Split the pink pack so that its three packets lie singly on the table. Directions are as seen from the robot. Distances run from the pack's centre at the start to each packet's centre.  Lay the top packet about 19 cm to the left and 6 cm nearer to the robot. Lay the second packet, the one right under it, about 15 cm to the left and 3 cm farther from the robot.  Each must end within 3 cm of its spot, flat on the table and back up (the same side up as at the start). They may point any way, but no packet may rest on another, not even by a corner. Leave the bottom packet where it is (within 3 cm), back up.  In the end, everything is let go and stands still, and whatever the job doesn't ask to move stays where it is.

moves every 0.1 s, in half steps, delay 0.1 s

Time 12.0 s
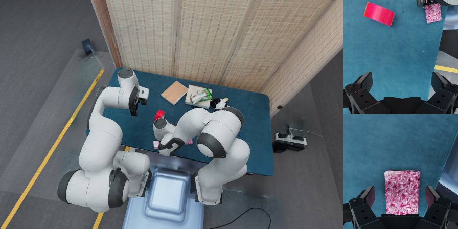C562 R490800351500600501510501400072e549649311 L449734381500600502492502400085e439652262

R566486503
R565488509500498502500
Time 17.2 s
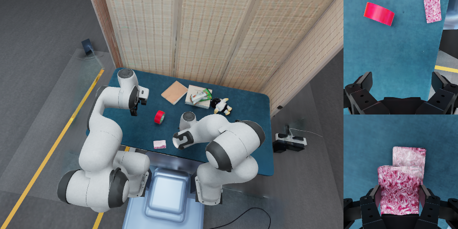C562 R526798361500600501513501401053e558645299 L449734381500600502492502400085e439652262

R436492519498502500490
R446498517
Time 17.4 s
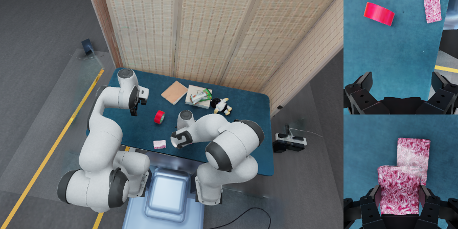C562 R521796363500600501513501401053e557645300 L449734381500600502492502400085e439652262

R452502518
R448506521
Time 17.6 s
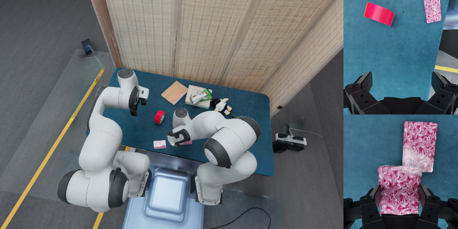C562 R515796365499600500512500401053e556646304 L449734381500600502492502400085e439652262

R444508521500502498490
R448516519
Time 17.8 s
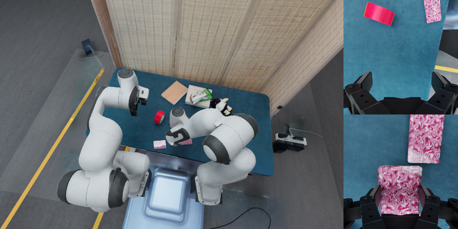C562 R509797367500600500512500401053e555647307 L449734381500600502492502400085e439652262

R456522517
R463520512
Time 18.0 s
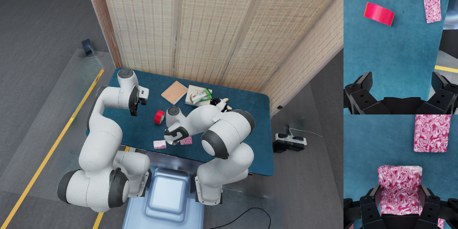C562 R504798369500600500512500401053e554649313 L449734381500600502492502400085e439652262

R476524510
R486524508
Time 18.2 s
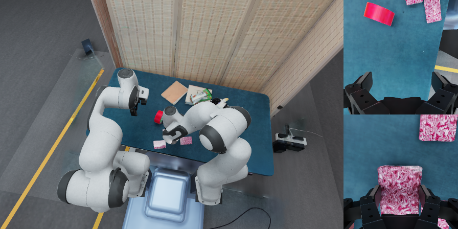C562 R501800370500600500512500401053e553650317 L449734381500600502492502400085e439652262

R485526505
R487518504
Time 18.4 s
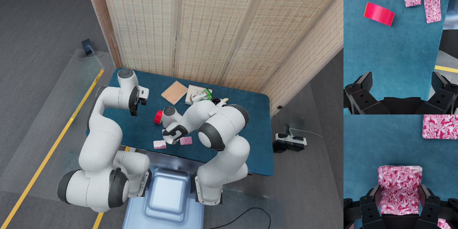C562 R499803370500600500512500401053e552652320 L449734381500600502492502400085e439652262

R495512505
R498514502
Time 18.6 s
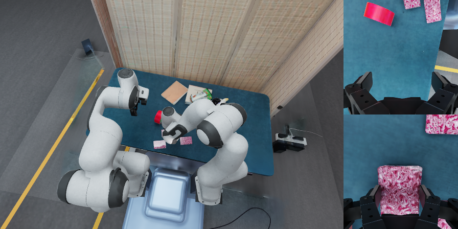C562 R499804371500600500512500401053e551653323 L449734381500600502492502400085e439652262

R496518499
R496518501
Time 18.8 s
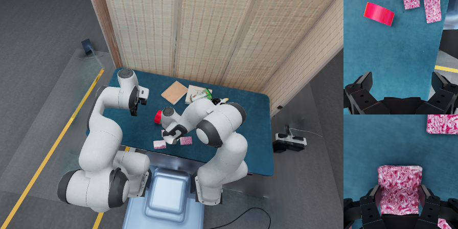C562 R498806371500600500512500401053e551654324 L449734381500600502492502400085e439652262

R495510503
R498508502
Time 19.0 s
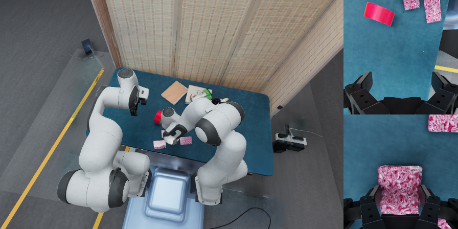C562 R498807371500600500512500401053e550654325 L449734381500600502492502400085e439652262

R498510500
R500510500
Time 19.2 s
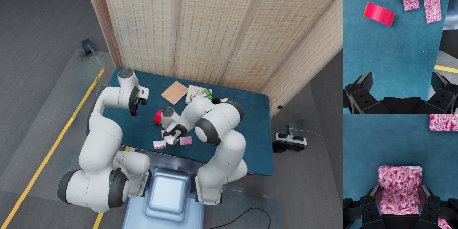C562 R498808371500600500512500401053e550655326 L449734381500600502492502400085e439652262

R498506500
R498502500500502500519
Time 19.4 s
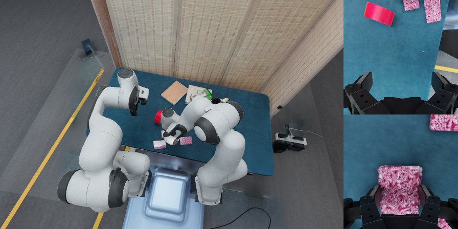C562 R498809371500600500512500401053e550655326 L449734381500600502492502400085e439652262

R498502500500502500519
R500502500500500500518
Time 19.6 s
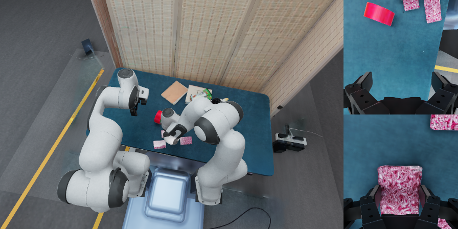C562 R498809371500600500511500401058e549655327 L449734381500600502492502400085e439652262

R500502500500500500510
hold
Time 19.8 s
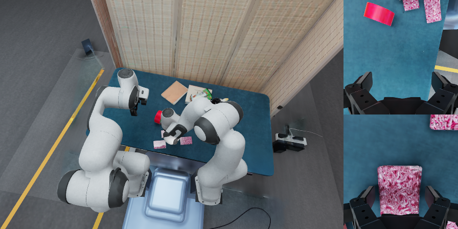C562 R498809371500600500511500401072e549655327 L449734381500600502492502400085e439652262

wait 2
R500486500
R500474498
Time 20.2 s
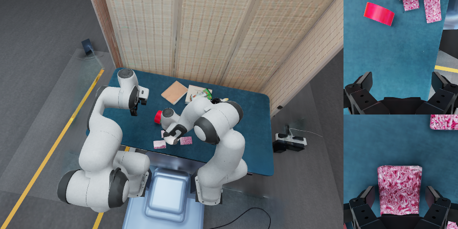C562 R498809371500600500511500401072e550655326 L449734381500600502492502400085e439652262

R505442493500500500506
R510420488500500500506
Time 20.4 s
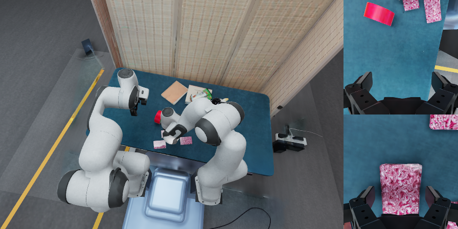C562 R497806371500600500511500401073e551653323 L449734381500600502492502400085e439652262

R518402479500500500506
R522398469
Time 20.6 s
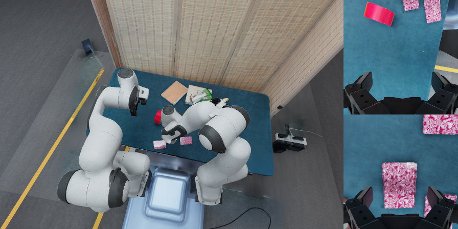C562 R499796370500600501511501401078e553649314 L449734381500600502492502400085e439652262

R527400462498500500505
R529402462
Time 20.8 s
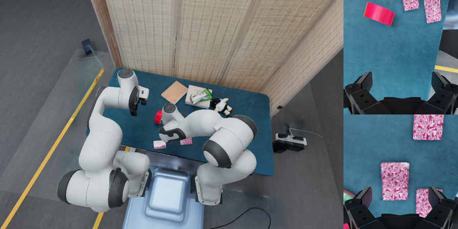C562 R501786367500600501510501401080e555646299 L449734381500600502492502400085e439652262

R527408464
R525416464
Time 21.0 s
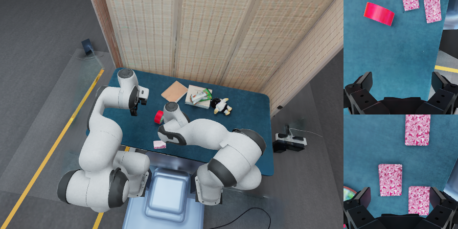C562 R503775364501600501510501401083e558644285 L449734381500600502492502400085e439652262

R521440473
R514462480
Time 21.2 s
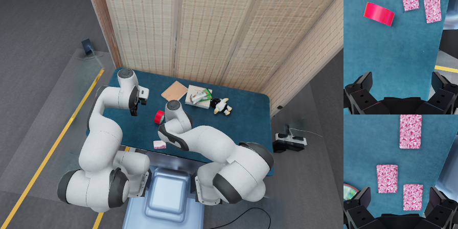C562 R506767361501600501510501401083e561645274 L449734381500600502492502400085e439652262

R506490491
R503498496
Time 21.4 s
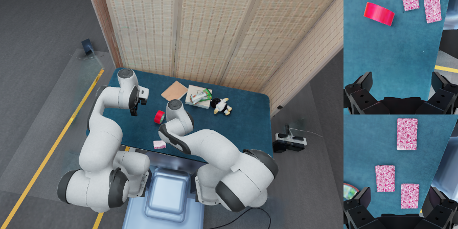C562 R507764360501600501510501401083e563646269 L449734381500600502492502400085e439652262

hold
hold
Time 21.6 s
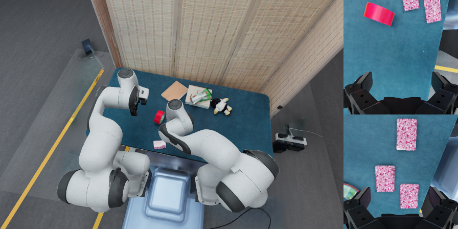C562 R507764360501600501510501401083e563646269 L449734381500600502492502400085e439652262

hold
hold
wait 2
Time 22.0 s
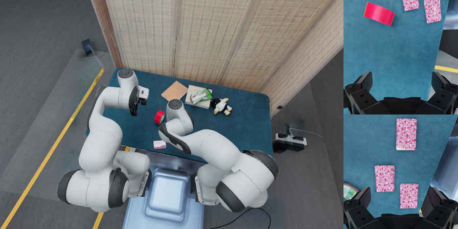C562 R507764359500600501510501401083e563646269 L449734381500600502492502400085e439652262

hold
hold
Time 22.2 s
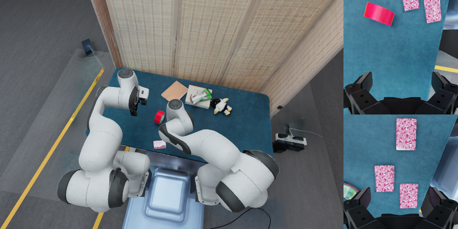C562 R507764359500600500511500401083e563646269 L449734381500600502492502400085e439652262

hold
hold
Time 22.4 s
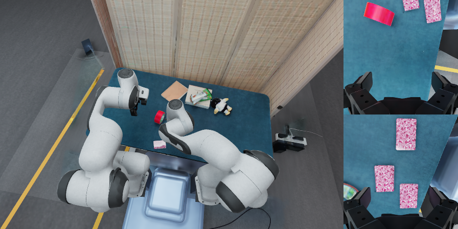C562 R507764359500600501511500401083e563646269 L449734381500600502492502400085e439652262

hold
hold
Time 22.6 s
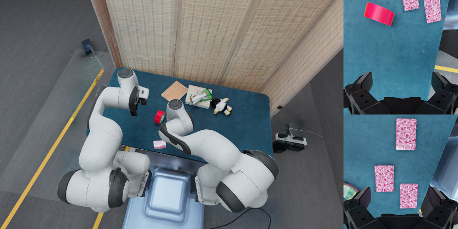C562 R507764359500600500511500401083e563646269 L449734381500600502492502400085e439652262

done
